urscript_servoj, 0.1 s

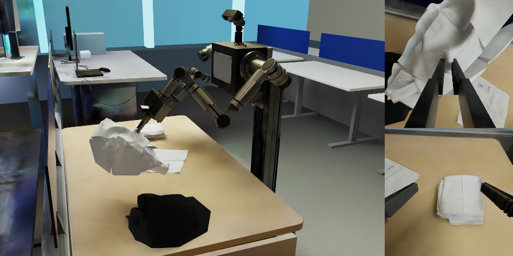R joints 63 -69 -69 -139 27 64 2, 394 -400 205, 79 -1 -62, 1 -100 3, 92. L joints -133 -91 119 -99 -9 101 -40, 702 257 317, 59 -14 -79, 4 -98 21, 10. Torso joints 648. Base. Head 0 50. Camera 1025 1718 862, -35 -87 -34, -93 37 0
servoj([1.1069, -1.1958, -1.2040, -2.4318, 0.4787, 1.1171, 0.0381]) # right
rq_move(0) # right
servoj([-2.3276, -1.5928, 2.0783, -1.7208, -0.1621, 1.7613, -0.7032]) # left
rq_move(229) # left
set_torso([0.648])
set_base([0.000, 0.000, 0.0000])
set_head([0.0002, 0.8713])

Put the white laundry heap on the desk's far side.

servoj([-2.3537, -1.6111, 2.1023, -1.5952, -0.2043, 1.6110, -0.6055]) # left
rq_move(255) # left
set_base([0.000, 0.000, -0.0001])
set_head([0.0000, 0.8702])
